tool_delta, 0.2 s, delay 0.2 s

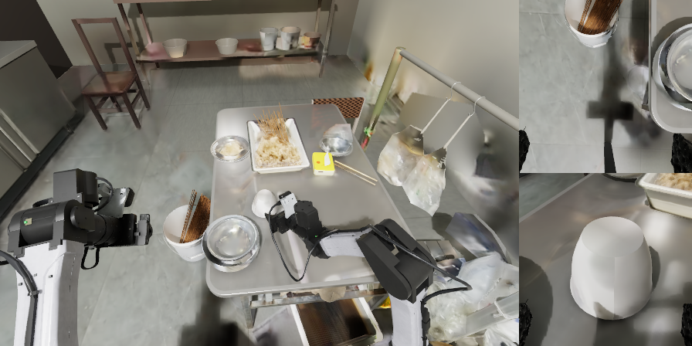R 54 747 528, -51 40 76, 83 2 55, 94. L -325 523 306, -2 89 46, 100 -2 7, 94. Camera 838, -1 72 69, 100 2 0

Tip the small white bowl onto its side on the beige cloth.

R509504499499504500501 L500500500
